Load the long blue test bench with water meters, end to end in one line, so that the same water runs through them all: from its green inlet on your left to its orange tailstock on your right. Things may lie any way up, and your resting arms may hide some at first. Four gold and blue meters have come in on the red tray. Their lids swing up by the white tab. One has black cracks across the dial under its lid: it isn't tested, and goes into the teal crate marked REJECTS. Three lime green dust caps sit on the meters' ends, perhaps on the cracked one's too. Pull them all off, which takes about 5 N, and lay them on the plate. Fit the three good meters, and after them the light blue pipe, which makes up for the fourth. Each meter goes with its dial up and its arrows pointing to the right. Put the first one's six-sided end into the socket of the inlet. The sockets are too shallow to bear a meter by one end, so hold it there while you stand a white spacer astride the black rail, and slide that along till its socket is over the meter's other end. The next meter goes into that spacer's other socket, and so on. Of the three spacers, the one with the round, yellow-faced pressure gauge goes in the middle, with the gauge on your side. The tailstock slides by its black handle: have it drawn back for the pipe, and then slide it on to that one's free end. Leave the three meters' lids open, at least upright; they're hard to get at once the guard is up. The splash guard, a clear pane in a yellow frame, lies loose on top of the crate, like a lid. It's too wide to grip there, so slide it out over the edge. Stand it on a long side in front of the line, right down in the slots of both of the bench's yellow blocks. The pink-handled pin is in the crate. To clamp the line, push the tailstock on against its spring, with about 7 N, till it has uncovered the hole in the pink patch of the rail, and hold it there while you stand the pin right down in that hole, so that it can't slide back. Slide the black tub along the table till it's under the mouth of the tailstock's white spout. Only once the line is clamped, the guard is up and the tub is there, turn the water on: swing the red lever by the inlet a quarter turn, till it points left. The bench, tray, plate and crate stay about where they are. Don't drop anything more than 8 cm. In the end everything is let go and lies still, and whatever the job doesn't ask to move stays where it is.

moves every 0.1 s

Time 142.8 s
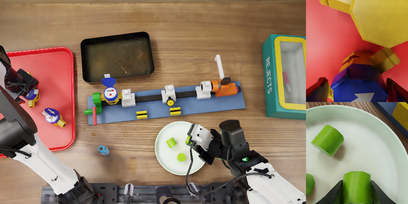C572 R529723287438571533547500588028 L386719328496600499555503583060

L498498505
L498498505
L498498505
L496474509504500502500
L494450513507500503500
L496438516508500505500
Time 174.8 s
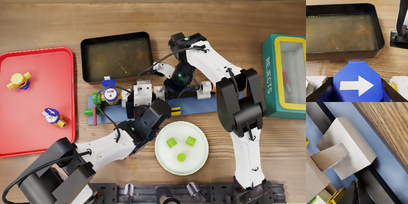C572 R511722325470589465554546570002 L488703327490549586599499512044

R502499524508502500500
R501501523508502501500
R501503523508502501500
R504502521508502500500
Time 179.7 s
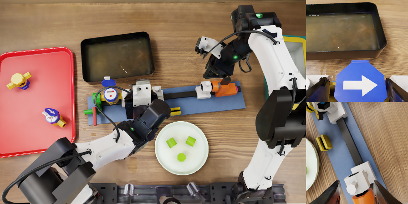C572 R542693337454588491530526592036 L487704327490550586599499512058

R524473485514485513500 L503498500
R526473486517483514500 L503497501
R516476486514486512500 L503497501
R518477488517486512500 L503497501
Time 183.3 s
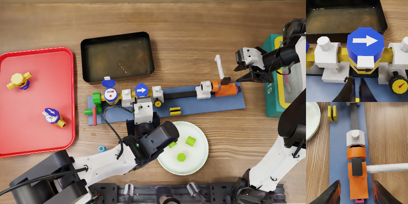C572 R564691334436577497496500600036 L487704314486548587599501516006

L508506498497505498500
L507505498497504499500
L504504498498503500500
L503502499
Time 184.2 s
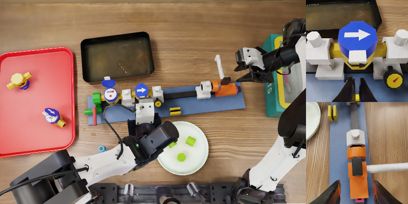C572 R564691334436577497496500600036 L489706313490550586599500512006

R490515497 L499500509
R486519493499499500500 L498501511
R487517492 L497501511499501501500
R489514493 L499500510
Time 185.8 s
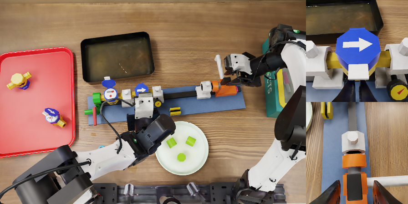C572 R558699334438578498495499600036 L488707317491551586599501511006

R498507497498500502500 L502497501
R498506498 L502498501
R499505500 L502497501
R499503500 L502498501
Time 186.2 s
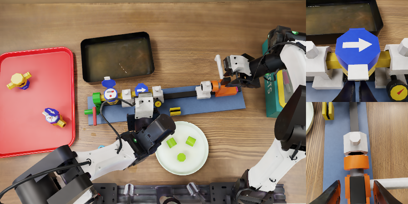C572 R558700333437577498496500600036 L488706318491551586599500511006

R500503500 L501498501
R500502500
hold
R500501500499500500471
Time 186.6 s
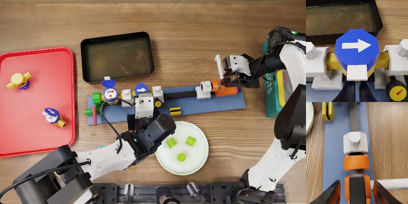C572 R557700333436577497496500600027 L489706318491551586599500511006

R500501500499500500471
R501501501500500500488
R501501501500501500492
R501500501500501500492
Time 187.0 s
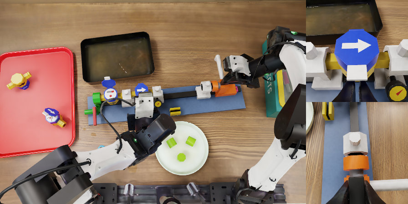C572 R557701333436577497495499600015 L489706318491551586599500511006

R501500500499501500492
R510501502499501499490 L504485502502500497500
R518502506499501498490 L507470505503500495500
R521502507 L508463506504500494500
R524502507500502497490 L506464506504500495500
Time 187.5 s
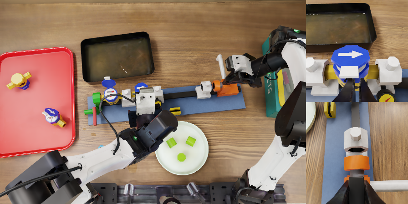C572 R560701334436576495493500600015 L491698319493549587599496511006

R523502507500503497490 L501471505502500498500
R517501504500503498490 L497476507
R513500502500503499490 L496476512
R510500502 L497484517
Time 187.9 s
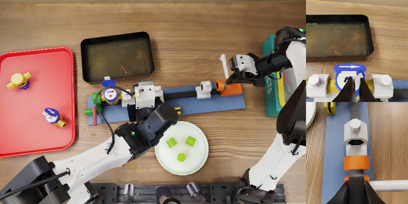C572 R562701334436576496493500600015 L491692322492548587599495511006

R509501502 L498492521
R508501502 L498498522
R508501502500503499490 L499502520499502503500
R508501502500503499490 L500505514498503504500
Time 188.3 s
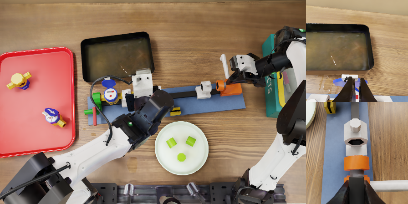C572 R562701334436576496493500600015 L489688330492546588599493513006

R508500501499503499490 L499508509497503504500
R507500501499503499490 L498510506497502503500
R506501502 L497512504497502503500
R505500501 L497512503497501503500
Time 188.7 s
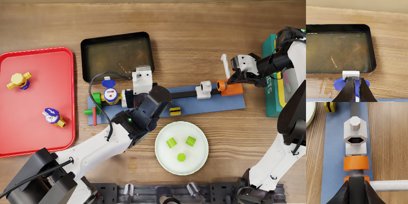C572 R563701334435576496493499600015 L489690332492547588599496512006

R504500500498502499490 L496513502497501503500
R504500500 L495514502496501503500
R504501501 L495514502497501503500
R504500501 L496512500497501503500
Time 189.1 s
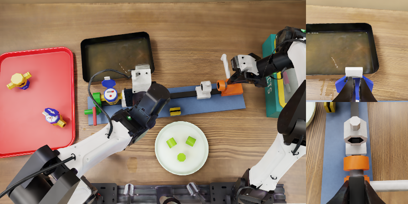C572 R563701334435576496493499600015 L488691334492548587599497512006

R504500501 L498511498497501503500
R504500501 L498510497497501503500
R504500501 L497510497497501502500
R504500501 L497510497497501502500
R504500501 L497510497497501502500
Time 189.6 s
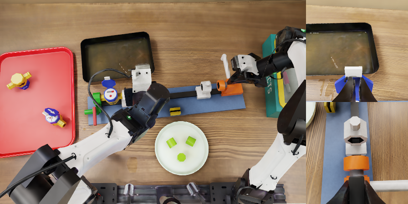C572 R563701334435576496493499600015 L488691334492548587599497511006

R504500501 L497509497498501502500
R504500501 L497509497498500502500
R504500501 L497508497
R504500501 L498506498
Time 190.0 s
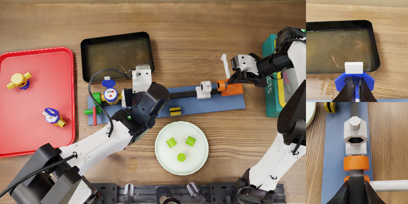C572 R563701334435576496493499600015 L488693333492550586599498510006

R504500501 L498503498
R504500501 L499502499
R504500501
R504500501
R504500501
R504500501 L499499485500500501500
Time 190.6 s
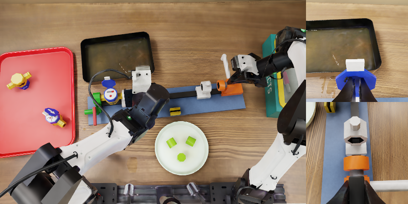C572 R563701334435576496493499600015 L487694333491551586599500511006

R504500501 L498498470499500502500
R504501501 L498493459500499502500
R504501501 L501483469504498498500
R504500501 L494464480505499495500
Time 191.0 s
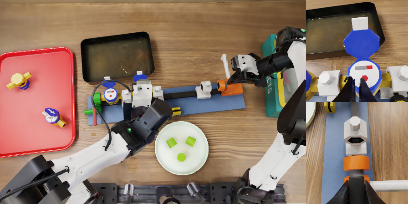C572 R563701334435576496493499600015 L486696321489555583599507508006

R504500501 L486451485503500494500
R504500501 L477460491500504495540
R504500501 L475477499497507496540
R504500501 L470496501492509501536
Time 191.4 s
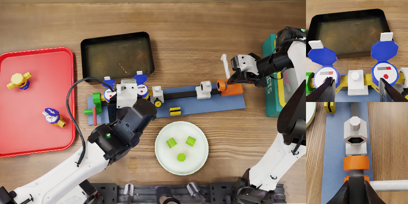C572 R563701334435576496493499600015 L475687318491557582600504508051

R504500501 L478507497491511504518
R504501501 L480500501492514503508
R504500501 L477490506492515502500
R504500501 L472483509493517502500
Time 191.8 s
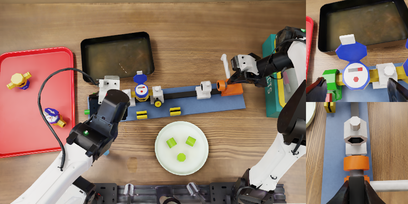C572 R563701334435576496493499600015 L462690318491567574599510502064

R504500501 L486479509496517500500
R504500501 L489478512497518499500
R504500501 L484483512495518500500
R504500501 L475488513493518501500
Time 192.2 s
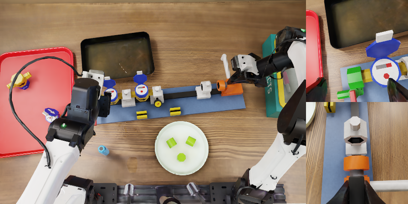C572 R563701334435576496493499600015 L451690320496576565599512492064

R504501501 L487488512497517501500
R504500501 L487485513498518501500
R504500501 L481483513496519501500
R504500501 L471482517495518502500
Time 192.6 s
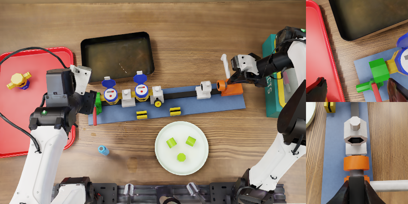C572 R563701334435576496493499600015 L441692321501584555598511481064

R504500501 L484482516500517501500
R504501501 L483482517501517502500
R504500501 L477484516499517502500
R504500501 L466485519497517503500
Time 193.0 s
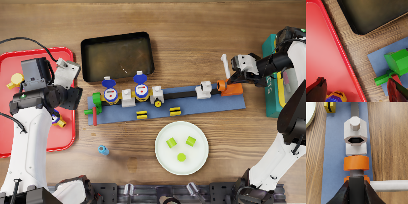C572 R563701334435576496493499600015 L431692322506589545595510469064

R504500501 L478485517501515502500
R504500501 L477485518501515503500
R504500501 L473486517499515503500
R504501501 L462488520498515504500
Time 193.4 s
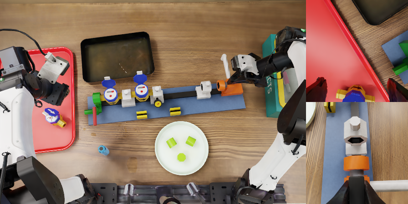C572 R563701334435576496493499600015 L421693325509593536591508459064

R504500501 L473488517501513504500
R504500501 L473489517501513505500
R504500501 L469490517498513505500
R504500501 L459493518496513506500
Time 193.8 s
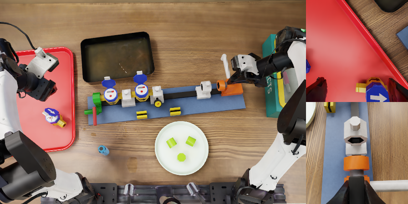C572 R563701334435576496493499600015 L411693327510596527586506449064

R504500501 L465494515498511507500
R504501501 L465495515498512507500
R504500501 L462495517496513507500
R504500501 L455499519494513507500
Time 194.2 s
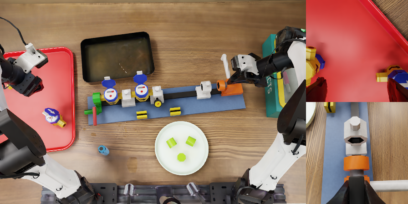C572 R563701334435576496493500600015 L400695330509598518580504440064

R504500501 L466499515497511507500
R504500501 L467501514497511507500
R504500501 L465501515496512507500
R504500501 L459505518495512507500
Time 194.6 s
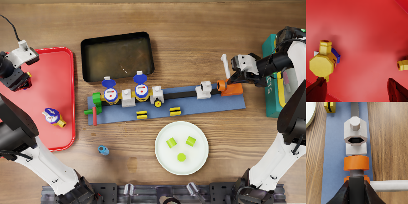C572 R563701334435576496493500600015 L389698334506599509573501432064

R504500501 L467506513496509506500
R504500501 L474506513498509506500
R504500501 L479503514499508505500
R504500501 L481503515500507504500
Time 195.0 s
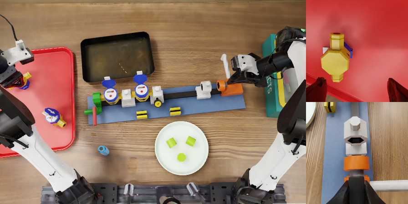C572 R563701334435576496493500600015 L382702337503600502567499426064

R504500501 L483505513500506504500
R504501501 L485504511500505503500
R504500501 L487501509500504503500
R504500501 L488500509501503503500
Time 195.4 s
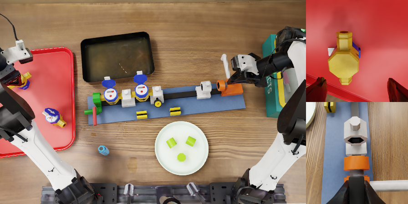C572 R563701334435576496493500600015 L379705339502600499564498423064

R504500501 L489500509501503503500
R504500501 L490500509501503503500
R504500501 L490501509501503502500
R504500501 L492500507502502502500
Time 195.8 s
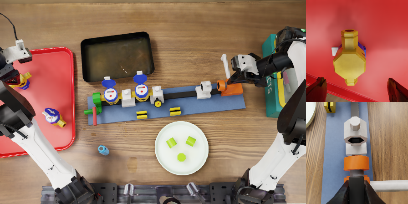C572 R563701334435576496493500600015 L377706340501600498562498422064

R504500501 L494498506502501502500
R504500501 L495496505
R504501501 L495496505
R504501501 L495496506503501501500
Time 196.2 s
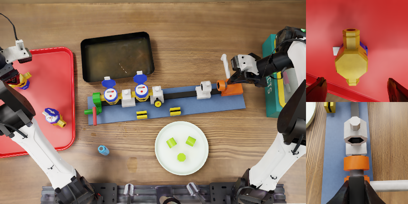C572 R563701334435576496493500600015 L376707341500600498562498421064

R504500501 L496496505
R504500501 L497497504
R504500501 L499498502
R504500501
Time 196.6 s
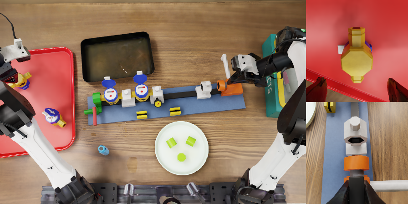C572 R563701334435576496493500600015 L375706342499600500561500421064

R504500501
R504501501
R504501501
R504500501
R503500501
R504500501 L501512499
R504500501 L501521498501500500500
R504500501 L503519495
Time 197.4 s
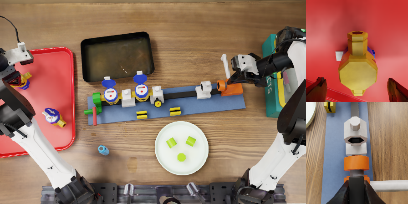C572 R563701334435576496493500600015 L375714341500600498561498421064

R504500501 L503508495
R504500501 L500499499503501502500
R504501501 L501499498503501502500
R504500501 L501494499503501502500
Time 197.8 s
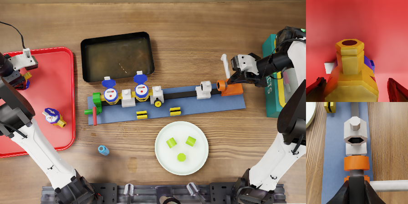C572 R563701334435576496493500600015 L376720341501600497560497420064

R504500501 L500491500503500502500
R504500501 L499490501503500502500
R504500501 L498491501
R504500501 L498493501
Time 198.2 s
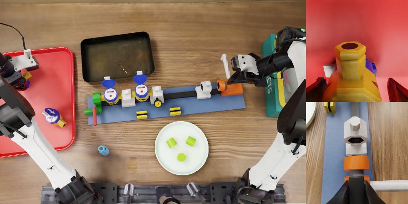C572 R563701334435576496493500600015 L375722341500600498560498420064

R504500501 L499496501
R504500501 L500497500
R504501501 L500496499
R504500501 L500494499
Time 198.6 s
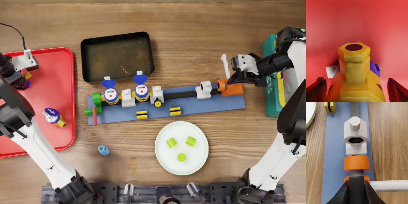C572 R563701334435576496493500600015 L375722341500600499560499420064

R504500501 L500494499
R504500501 L500494499
R504500501 L500494499
R504501501 L500494499
R504500501 L500493500
R503500501 L499492501
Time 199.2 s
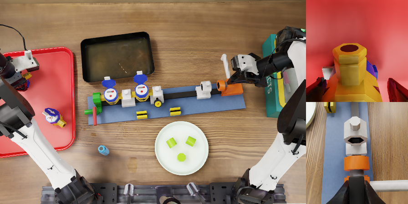C572 R563701334435576496493500600015 L375723341500600498560498420064

R504500501 L499492501
R504500501 L500495501
R503500501
R504500501
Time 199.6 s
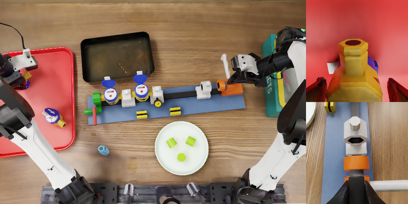C572 R563701334435576496493500600015 L375721341499600500560500420064

R504500501
R503500501
R504500501
R504500501500502499524 L500501500499500499469
R503500501500502499524 L500501500499500499469
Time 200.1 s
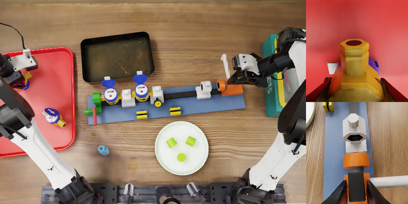C572 R566701334436577498500503600029 L375721341499600500560500420046

R501499500501499499517 L499500501500500500486
R488496500504493501500 L499500502500500500490
R484495500505491502500 L499501502500500500490
R486496500505492502500 L499500502500500500490
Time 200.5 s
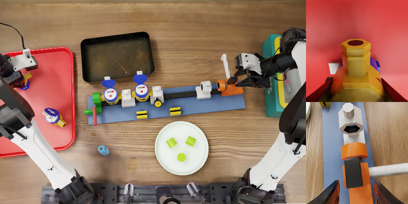C572 R567702334437578497501504600038 L375720341499600500560500420044

R494489500507494501500 L500486503501500499490
R500483500508496501500 L502473503502500499490
R504477501509498500500 L502464506504500499490
R505475501509499500500 L502470505504500499490
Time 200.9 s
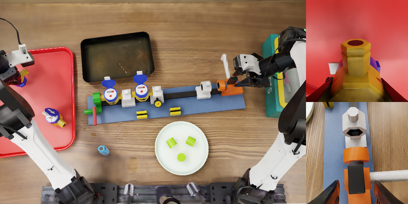C572 R566701334437578496496501600038 L375713341500600500560500420044

R502471500509500500500 L513474499503502498490
R501470498508501501500 L525479491501503495490
R499470497507502501500 L536475484499504493490
R499474498507502501500 L532474487500504494490
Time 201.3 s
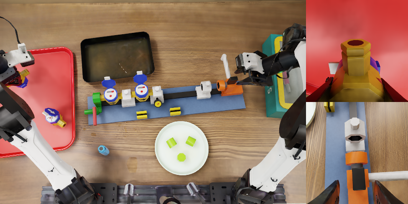C572 R566695334438578501496496600038 L380707338505600499560496420044

R489475492503503504500 L535475488502504494490
R479475486499504507500 L539479484501504493490
R471475480496506509500 L543479480501504491490
R472481480495505509500 L536481486502503493490
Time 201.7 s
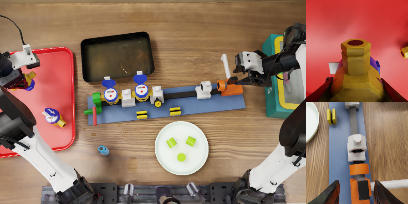C572 R561689331434575503499495600038 L390701333512599499557493418044

R469482479493506510500 L537482485502503493490
R468483477491507511500 L541484483502502492490
R464482474489507513500 L546484480501502491490
R471483479492506511500 L537485486502501493490
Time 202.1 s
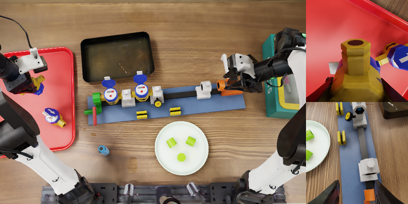C572 R552685325428569500503503600038 L400696327518598500554490417044

R473484481491507511500 L538486486502501493490
R473485480490507511500 L542488483501501492490
R471484479489507511500 L548488481501501491490
R478486484491506509500 L538489486502501493490
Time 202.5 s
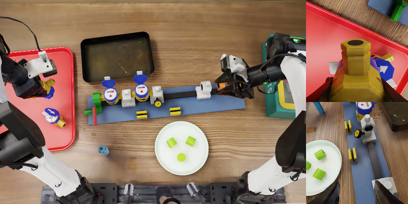C572 R545683321422563497506512599038 L410693323524597500552487416044

R479486486491506509500 L538490486502501493490
R479486485490506510500 L541491484501501492490
R475486482488506511500 L548491482501501491490
R481487486491505509500 L539492487502500492490
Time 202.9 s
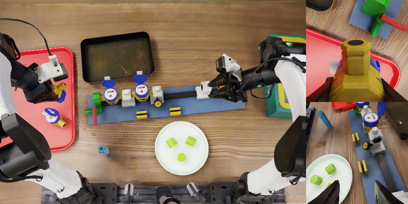C572 R538680317417555494509524597038 L422689318530595501549486414044

R482487487490505508500 L539493487501500492490
R482487486489505508500 L542494485500500491490
R480487484487505509500 L548494483500501490490
R484489486490504508500 L538494487500500492490
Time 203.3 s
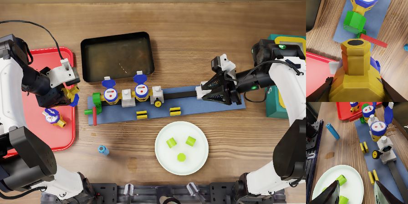C572 R533678314413549491510535593038 L433687314536593501546483413044

R484489487490505508500 L539495489501500492490
R482488487489505508500 L543496488501500491490
R480487487488505509500 L550496486502501490490
R479485488488506509500 L551494487502500489490
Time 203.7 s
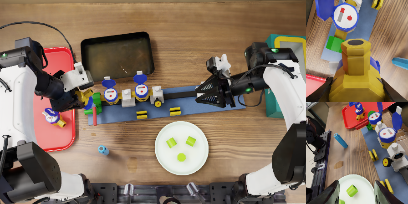C572 R527676312410543489511544589038 L445685311542591502542483411044

R480485489487507509500 L551495486501500489490
R480484489486508509500 L551496485499500489490
R485486490487506507500 L539498487498499490490
R491490490489504505500 L539498487498499490490
